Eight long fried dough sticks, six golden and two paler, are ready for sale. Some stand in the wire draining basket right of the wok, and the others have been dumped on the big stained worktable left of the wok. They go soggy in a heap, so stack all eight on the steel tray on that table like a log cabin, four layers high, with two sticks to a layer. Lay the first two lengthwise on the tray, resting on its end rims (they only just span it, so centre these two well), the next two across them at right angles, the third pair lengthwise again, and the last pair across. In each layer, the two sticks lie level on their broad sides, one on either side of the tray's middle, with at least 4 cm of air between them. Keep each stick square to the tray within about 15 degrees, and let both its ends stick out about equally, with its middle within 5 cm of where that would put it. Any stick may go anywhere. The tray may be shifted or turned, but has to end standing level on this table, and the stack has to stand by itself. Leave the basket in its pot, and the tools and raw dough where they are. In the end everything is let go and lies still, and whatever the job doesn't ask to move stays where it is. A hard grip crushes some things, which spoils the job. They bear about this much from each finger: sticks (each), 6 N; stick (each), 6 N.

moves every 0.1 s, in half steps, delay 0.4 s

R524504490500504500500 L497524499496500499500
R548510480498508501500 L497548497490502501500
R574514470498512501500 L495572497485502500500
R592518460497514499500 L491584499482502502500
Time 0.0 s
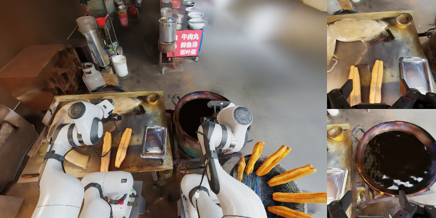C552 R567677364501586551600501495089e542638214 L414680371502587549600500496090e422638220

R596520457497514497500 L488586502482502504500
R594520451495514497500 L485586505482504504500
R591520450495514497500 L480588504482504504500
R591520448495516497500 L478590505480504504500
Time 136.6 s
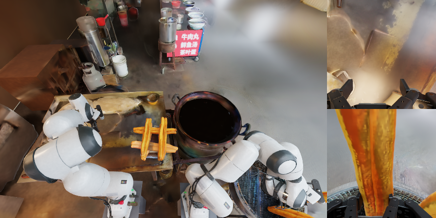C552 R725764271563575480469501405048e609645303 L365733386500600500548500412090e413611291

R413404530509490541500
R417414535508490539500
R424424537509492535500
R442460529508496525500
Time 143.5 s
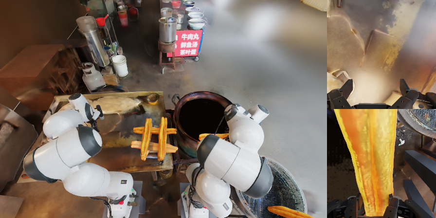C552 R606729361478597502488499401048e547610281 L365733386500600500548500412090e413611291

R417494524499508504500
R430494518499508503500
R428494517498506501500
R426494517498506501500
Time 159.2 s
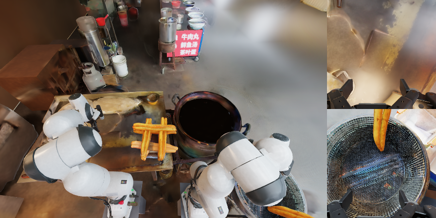C552 R662742299520594471426494432089e560611280 L365733386500600500548500412090e413611291

R557514448497510490500
R560516443496510489500
R566516437496512487500
R555516449496510489500
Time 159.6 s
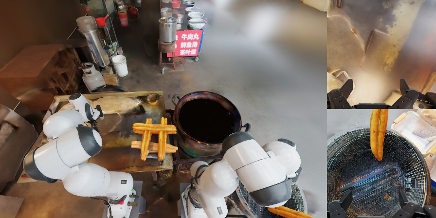C552 R669743289522592467424495436089e565612280 L365733386500600500548500412090e413611291

R556520446496510489500
R558524444494510487500
R564526438493510483500
R553524450496508487500
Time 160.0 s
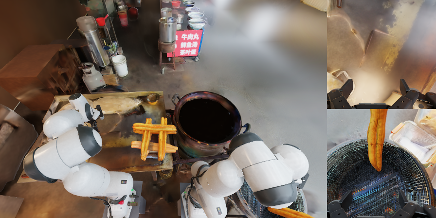C552 R677745280524589462421496439089e571613279 L365733386500600500548500412090e413611291

R555532449495508485500
R554534451493506485500
R550534453493506483500
R546534460493506485500
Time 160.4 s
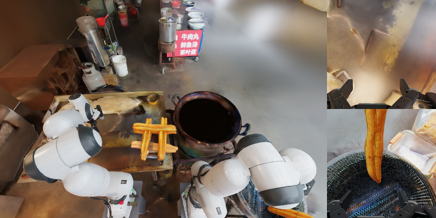C552 R684747270528586457418497442089e577616279 L365733386500600500548500412090e413611291

R536524474496506489500
R531522484499504490500
R526518490499502490500
R522516491499502490500
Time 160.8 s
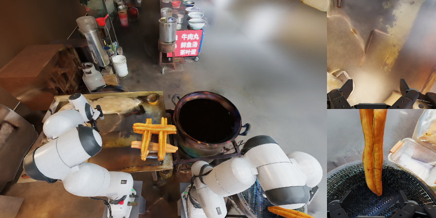C552 R690752262532581451417499444089e585619279 L365733386500600500548500412090e413611291

R518516492499502490500
R517516495499502490500
R518516496499502492500
R516516497499502492500
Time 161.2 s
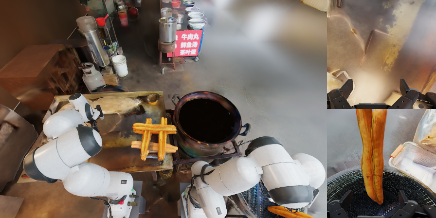C552 R694755257534578448416500445089e590622280 L365733386500600500548500412090e413611291

R516514497499502492500
R515510500500502494500
R511506501
R509502503
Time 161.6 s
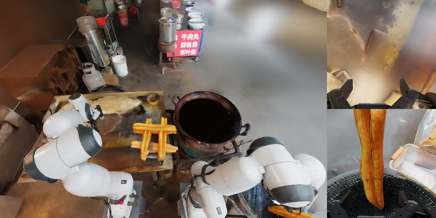C552 R695757255536576446416502446089e592623280 L365733386500600500548500412090e413611291

R506498505
R506498505
R504498505
R504500505
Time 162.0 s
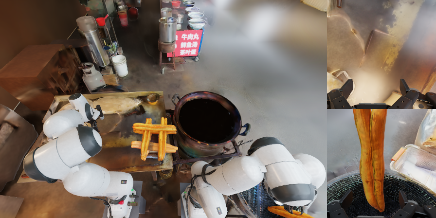C552 R696759254537575445416502446089e594624281 L365733386500600500548500412090e413611291

R501500504
hold
hold
hold
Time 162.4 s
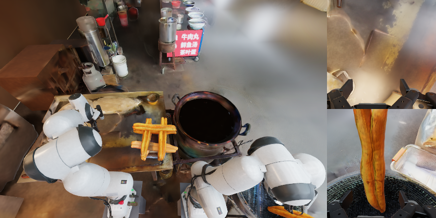C552 R697759255538575445416503446089e594624281 L365733386500600500548500412090e413611291

hold
R508516491497500499500
R515530481495500497500
R524544471493500498500
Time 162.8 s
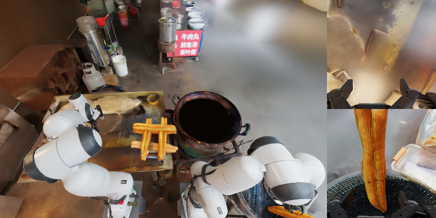C552 R697759255538575446416504446089e594625281 L365733386500600500548500412090e413611291

R531554467491500499500
R535554466494500500500
R536552468
R535544472
R531536473
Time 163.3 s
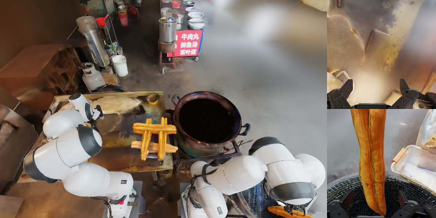C552 R698762252539573444416504446089e597627282 L365733386500600500548500412090e413611291

R526530475
R522524478
R517520480
R514516483
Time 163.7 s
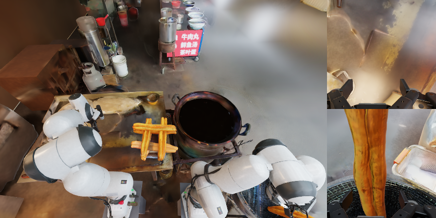C552 R702770247539572442416502446089e604633283 L365733386500600500548500412090e413611291

R511510488
R508506491
R505502494
R503500497
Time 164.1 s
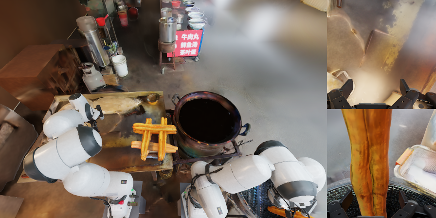C552 R705773245539571442416502446089e608637283 L365733386500600500548500412090e413611291

R503500497502500499463
R503500495502500499463
R501500496502502499464
R499502498500502500481
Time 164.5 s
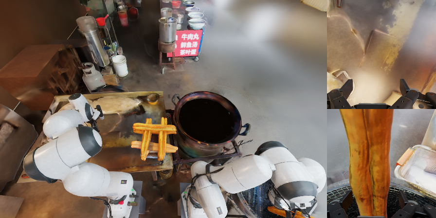C552 R706774244539571442416502446089e609638283 L365733386500600500548500412090e413611291

R500502500
hold
hold
hold
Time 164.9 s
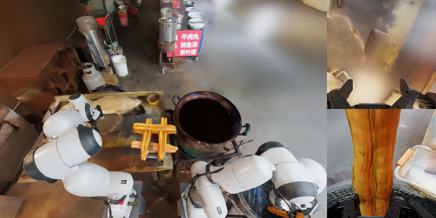C552 R706774243539572442416503446054e609638283 L365733386500600500548500412090e413611291

hold
hold
hold
hold
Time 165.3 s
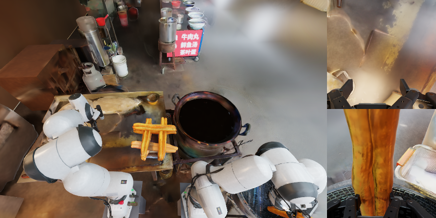C552 R706775243539572443416503446052e609638282 L365733386500600500548500412090e413611291

hold
hold
hold
hold
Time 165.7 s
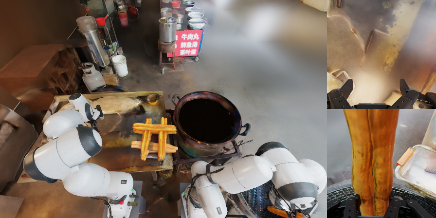C552 R706775244539572442416503446052e609638282 L365733386500600500548500412090e413611291

R495488504
R492476509
R486458517503498501500
R480438523
R470414531506494506500
R457398537510490512500
R444384541516482518500
R437376545522476522500
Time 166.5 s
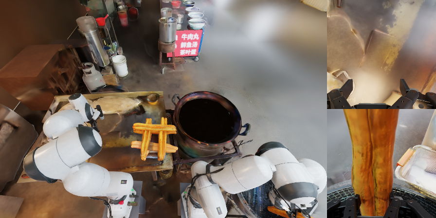C552 R707774244539571442416503446052e608637282 L365733386500600500548500412090e413611291

R431370547527472527500
R427364548532468528500
R427364548532466528500
R430364550531466526500
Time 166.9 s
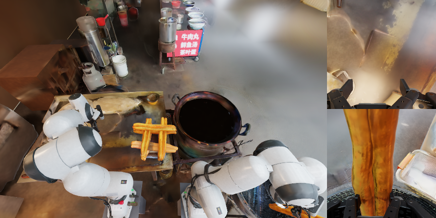C552 R706763247538575446418501443052e601630281 L365733386500600500548500412090e413611291

R434380542526468521500
R439396538521472519500
R452432528514482512500
R466462519508488506500
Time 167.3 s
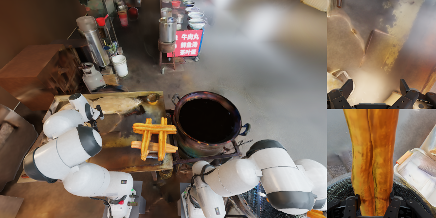C552 R700745253531587463426498433052e586619276 L365733386500600500548500412090e413611291

R476482512504494501500
R482494508504494501500
R483494507504496501500
R487490506504496499500
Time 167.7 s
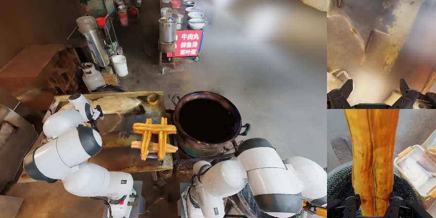C552 R694731257526593474434498425052e573614274 L365733386500600500548500412090e413611291

R491486505
R493486504
R495488504
R496494501
